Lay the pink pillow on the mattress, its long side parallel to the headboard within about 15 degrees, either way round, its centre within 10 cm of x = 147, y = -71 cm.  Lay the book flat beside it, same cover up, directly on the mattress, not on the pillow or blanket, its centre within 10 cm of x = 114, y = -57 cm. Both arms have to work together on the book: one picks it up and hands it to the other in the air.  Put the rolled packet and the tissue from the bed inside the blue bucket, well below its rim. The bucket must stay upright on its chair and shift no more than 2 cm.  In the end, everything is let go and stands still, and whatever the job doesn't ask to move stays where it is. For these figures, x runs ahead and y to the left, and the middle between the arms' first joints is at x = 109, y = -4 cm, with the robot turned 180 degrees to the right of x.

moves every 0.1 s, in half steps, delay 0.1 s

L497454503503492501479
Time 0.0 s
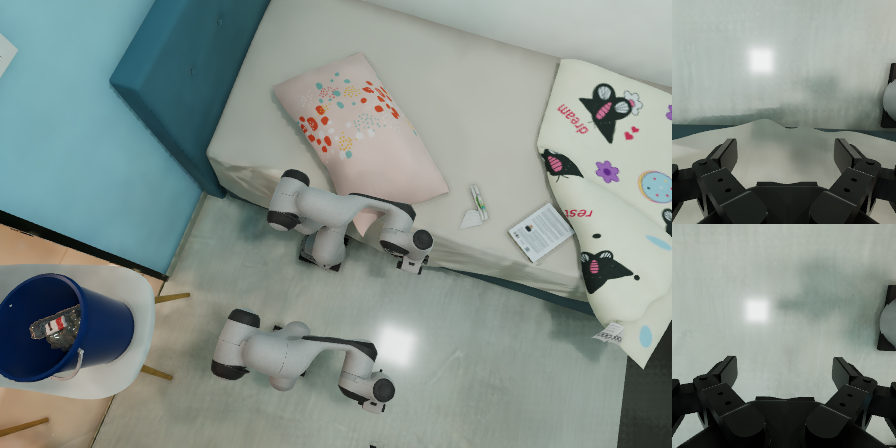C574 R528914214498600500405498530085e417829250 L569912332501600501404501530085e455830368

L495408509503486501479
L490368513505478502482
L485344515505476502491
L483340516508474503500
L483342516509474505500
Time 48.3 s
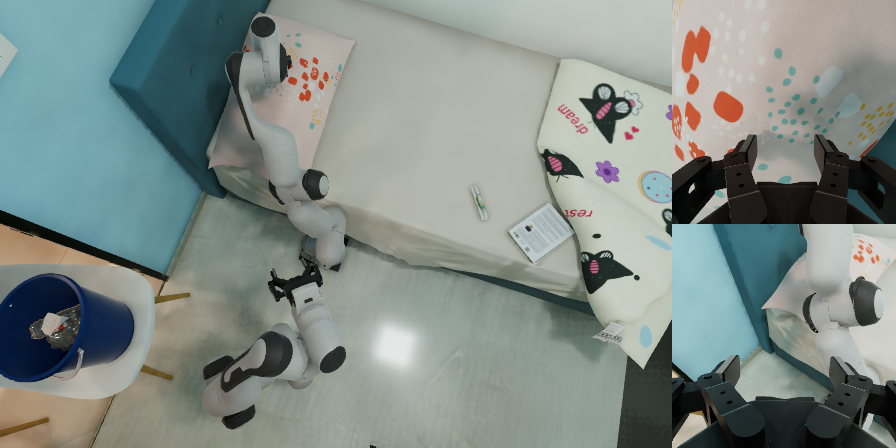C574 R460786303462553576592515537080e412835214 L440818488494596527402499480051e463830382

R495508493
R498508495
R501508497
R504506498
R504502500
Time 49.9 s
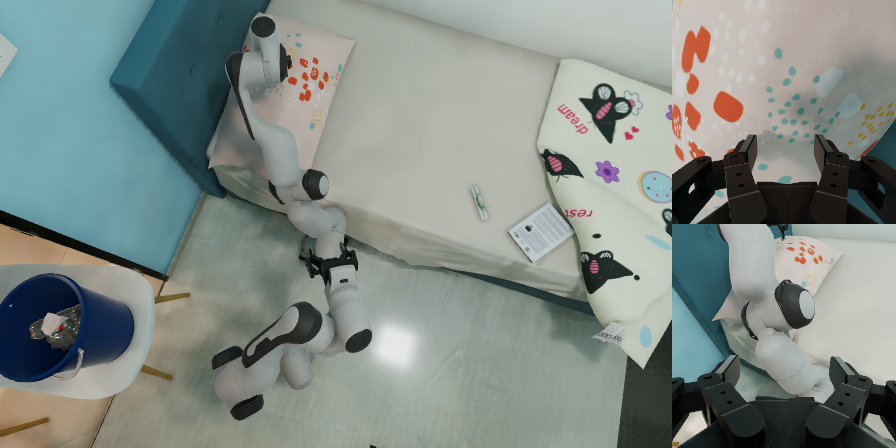C574 R496793323479554581598516515080e423828224 L440818488494596527402499480051e463830382

R720524617496536495500e618460574
R762542631497544493500e639464587
R699532604497532497500e615474572
R714550609497530499500e631482578
R735562610500534496500e646492582
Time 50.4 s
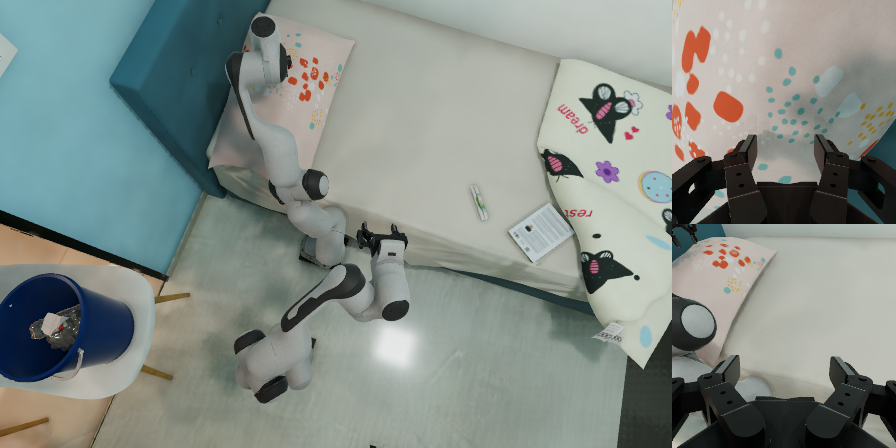C574 R535804341499557582599513493080e442822236 L440818488494596527402499480051e463830382

R680542586500528496500e613498564
R699564593500530496500e630508571
R718580596503532492500e642520575
R743602600505538491500e660534580
R681576582505526496500e629532563
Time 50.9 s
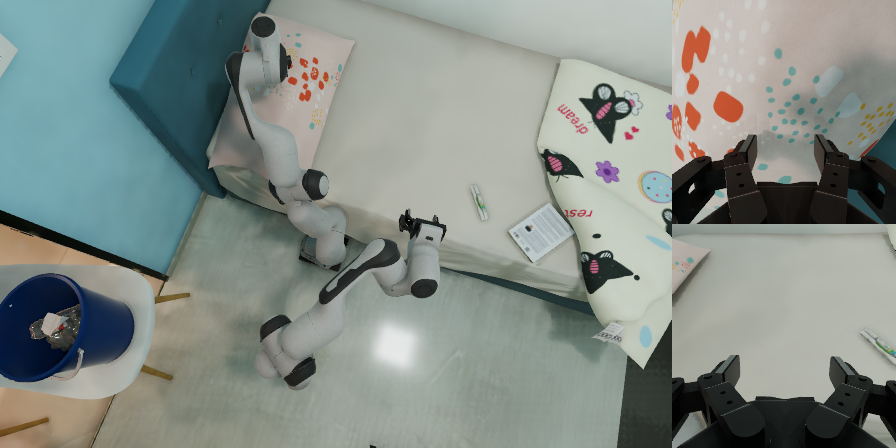C574 R575821353520557579596505472080e462823247 L440818488494596527402499480051e463830382

R680588580507526497500e633544564
R678590572510528493500e632556562
R688600568514532492500e634566561
R683612563514530492500e635576558
R667612557515528494500e629582554
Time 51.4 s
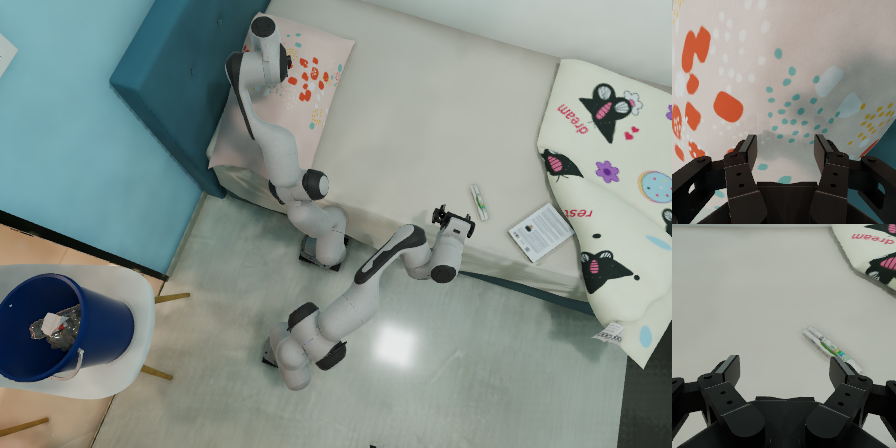C574 R608844362537555575590499455080e483830256 L440818488494596527402499480051e463830382

R645598550515524495500e615582547
R617576542515522495500e594576539
R588550535516518497500e573564531
R560524532514512498500e552548523
R534502528513508501500e533532516
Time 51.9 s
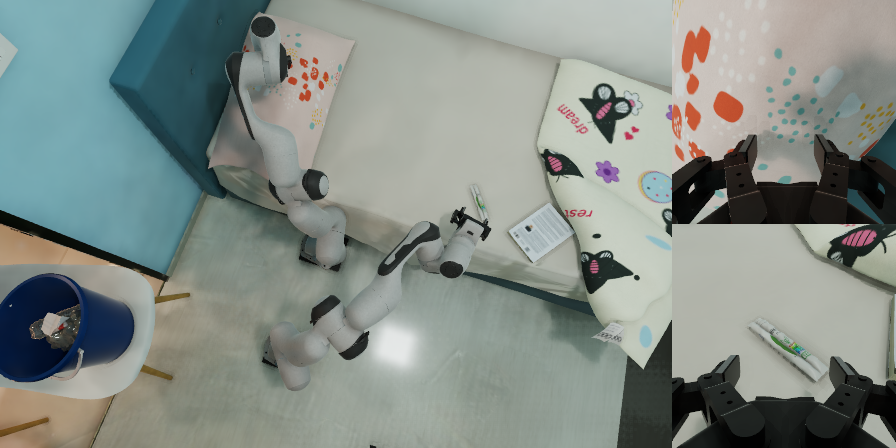C574 R628863364548551571584497445080e498840262 L440818488494596527402499480051e463830382

R518488527512506501500
R511484526512504501500
R507486525510504502500
R507490525510504502500
R506494524510504502500
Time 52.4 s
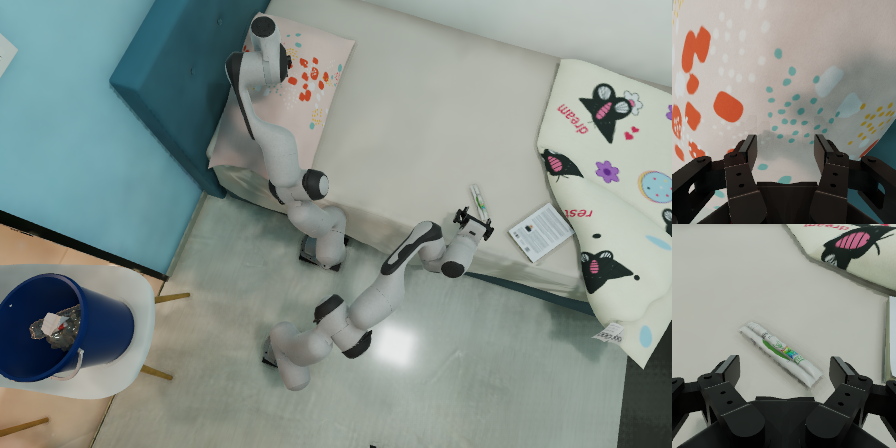C574 R630862365549549572583498444080e500842263 L440818488494596527402499480051e463830382

R507496521507504501500
R506500515
R506500508
R502498504
hold
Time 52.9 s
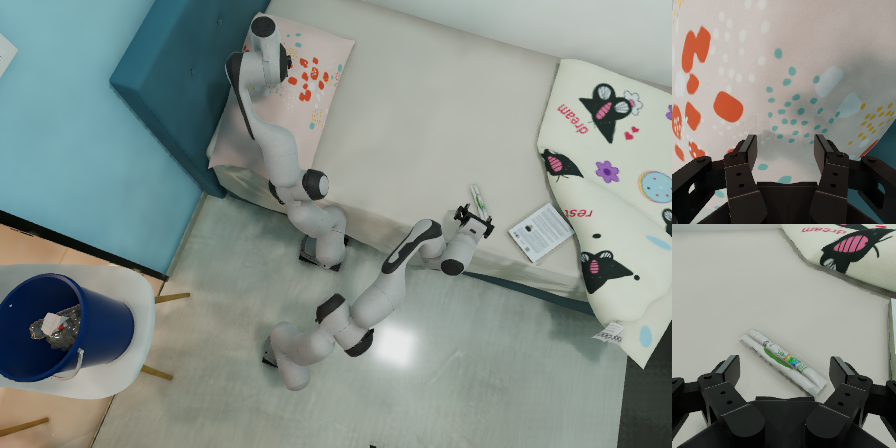C574 R631862368550547572582500443080e502843264 L440818488494596527402499480051e463830382

R496498502
R496500502
hold
hold
hold
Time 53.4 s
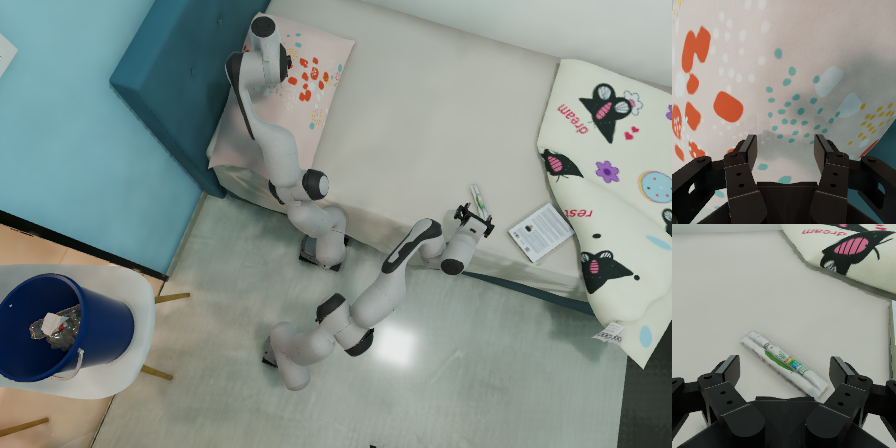C574 R631862368550547573582500443080e502844264 L440818488494596527402499480051e463830382

R498502496
R498502496
R498502496
R498502496
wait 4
R511512515500498500505
R526524530500498500505
R540534546501496502500
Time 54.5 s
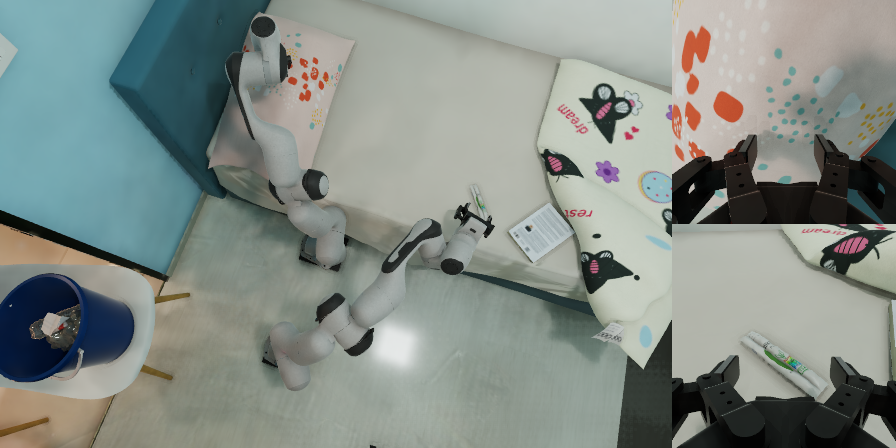C574 R631863369550547572582499443085e503845265 L440818488494596527402499480051e463830382

R554538557
R547530547
R547526543
R542522536
R538516531503496501500
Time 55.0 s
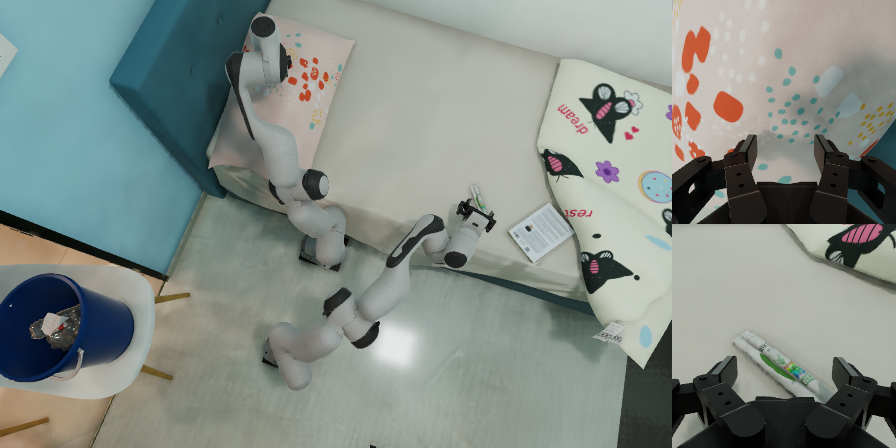C574 R637870377550548572583499444085e509854271 L440818488494596527402499480051e463830382

R529518522
R522520514
R517520508
R512512503
R510510502
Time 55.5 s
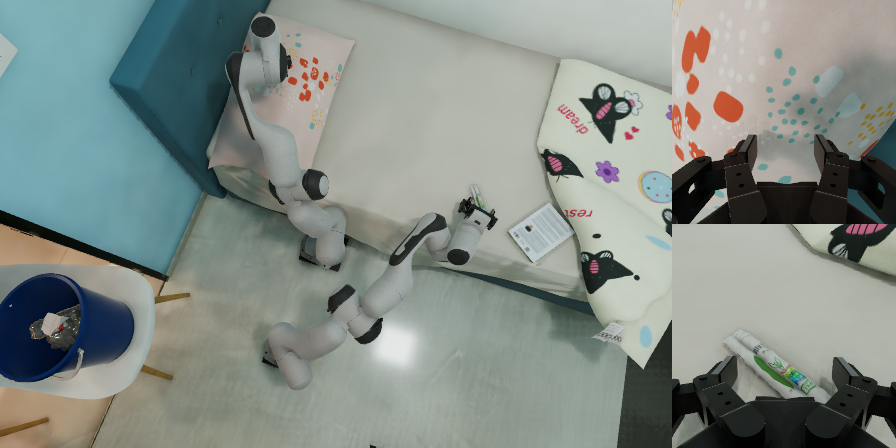C574 R639874379549548573583500444085e511859273 L440818488494596527402499480051e463830382

R510510502
R510512502
R510516502
R510514502
R507508501
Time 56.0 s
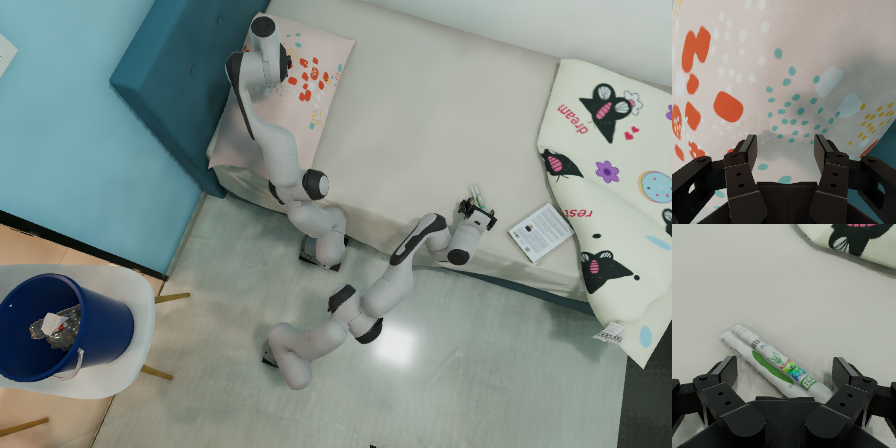C574 R639877379549549572583500444085e512860273 L440818488494596527402499480051e463830382

R507504501
R505500502504496498460
R505500502504496498460
R505500502504496498460
R505498502504498498460
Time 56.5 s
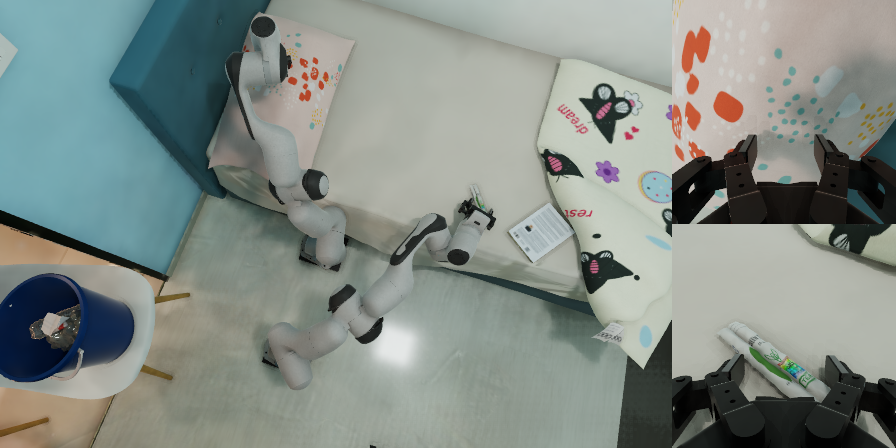C574 R639877379549549573583500444063e512860274 L440818488494596527402499480051e463830382

R506500499502498499460
R508502499502498499460
R507504497502498499460
R507506497503500501466
R505506498501500502475
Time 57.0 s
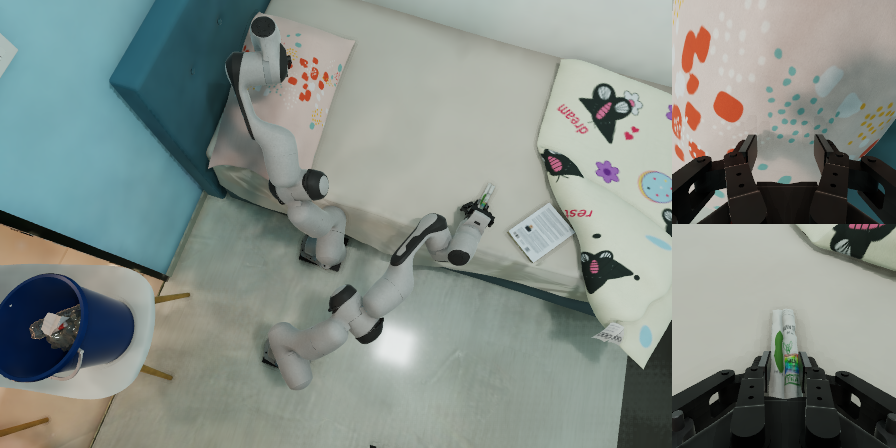C574 R640876379548547574584500445025e512861273 L440818488494596527402499480051e463830382

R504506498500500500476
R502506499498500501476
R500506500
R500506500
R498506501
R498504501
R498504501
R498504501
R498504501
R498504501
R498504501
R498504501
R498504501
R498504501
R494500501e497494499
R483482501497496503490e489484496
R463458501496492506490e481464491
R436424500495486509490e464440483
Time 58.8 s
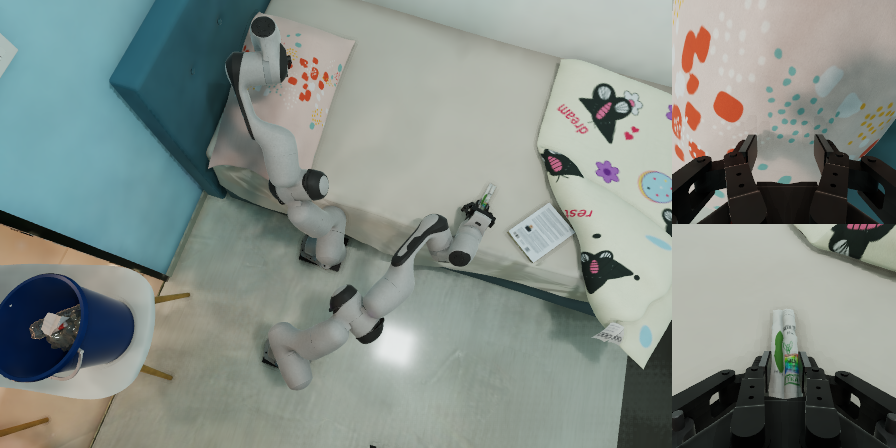C574 R640876379547548574584500446025e512860273 L440818488494596527402499480051e463830382

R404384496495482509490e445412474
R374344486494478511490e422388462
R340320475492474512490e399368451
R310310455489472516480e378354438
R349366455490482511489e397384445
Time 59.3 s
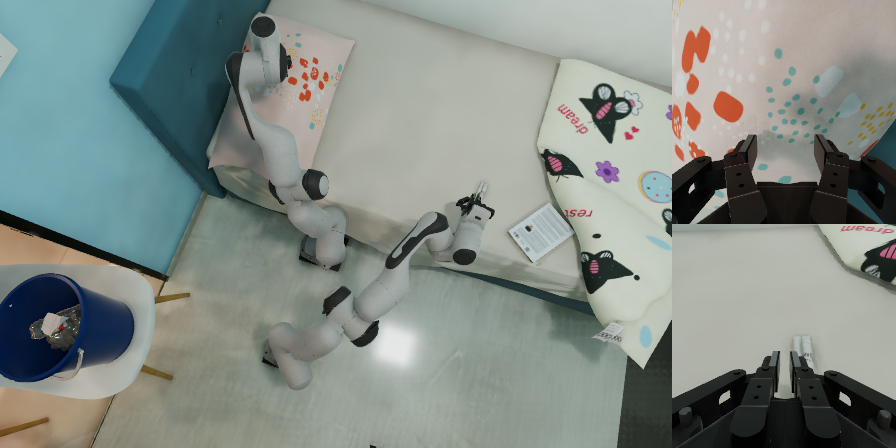C574 R622852380532551580591506460003e505850270 L440818488494596527402499480051e463830382

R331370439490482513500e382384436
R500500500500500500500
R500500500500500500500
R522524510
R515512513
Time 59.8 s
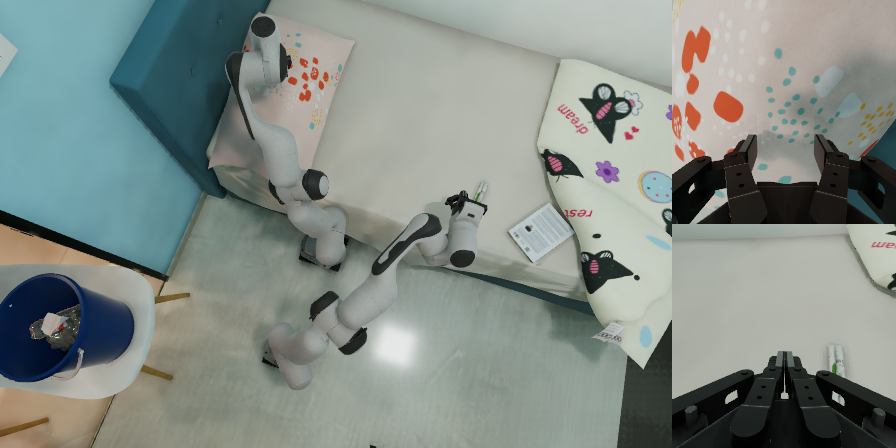C574 R611841376525554580594507466002e497841266 L440818488494596527402499480051e463830382

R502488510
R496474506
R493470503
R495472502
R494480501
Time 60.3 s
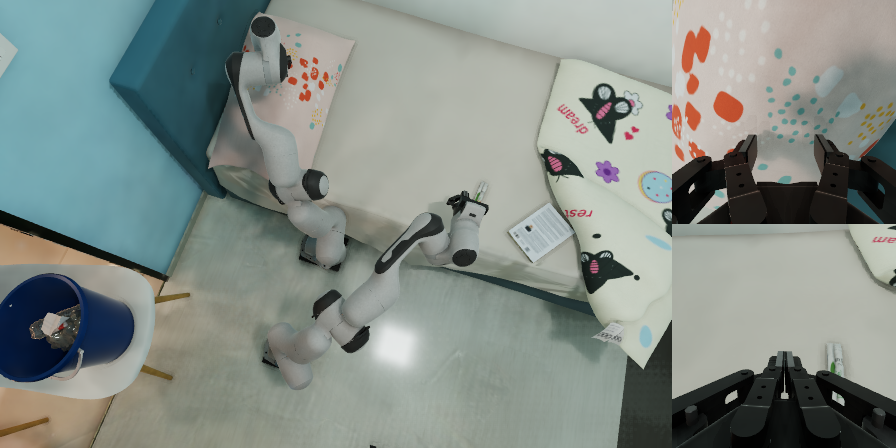C574 R612841377525553581594506466002e499842267 L440818488494596527402499480051e463830382

R495488498
R494494496
R496498495
R496502495
R497504497
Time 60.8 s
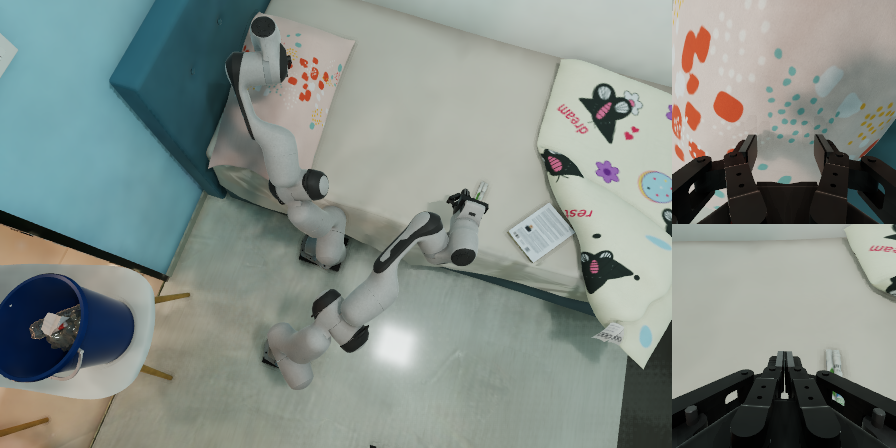C574 R611839378526552581594505466002e498842267 L440818488494596527402499480051e463830382

R497506497
R497506497
R497506497
R497502499
hold
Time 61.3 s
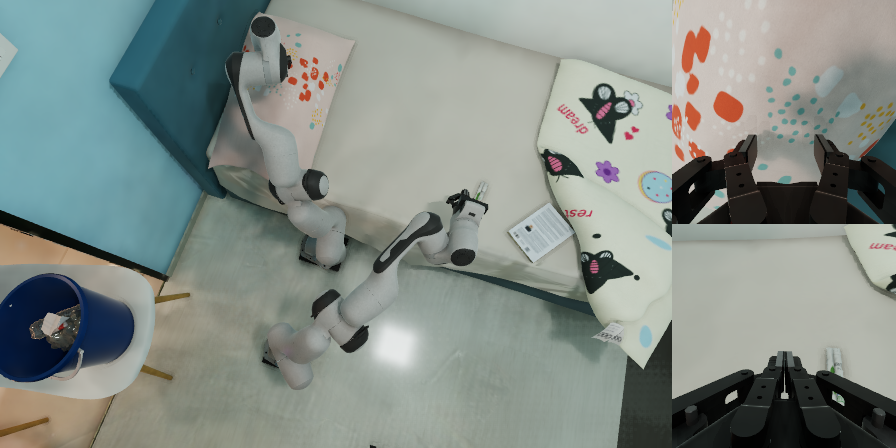C574 R611840377526553581594506466002e498842267 L440818488494596527402499480051e463830382

hold
hold
hold
hold
R520526496501512497540
R538550492502522495540
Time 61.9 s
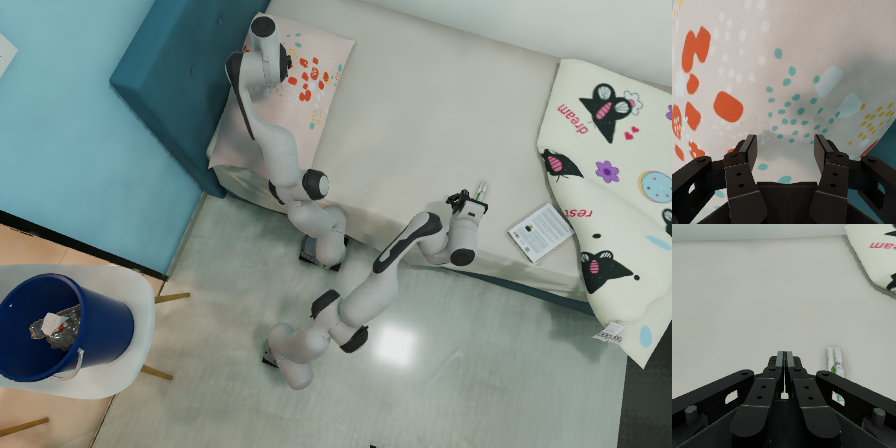C574 R612840377528552581593506464004e497842267 L440818488494596527402499480051e463830382

R538558492499524494540
R541570493499526494540
R538566492499528494540
R535560491499526494540
R521542493498518495540
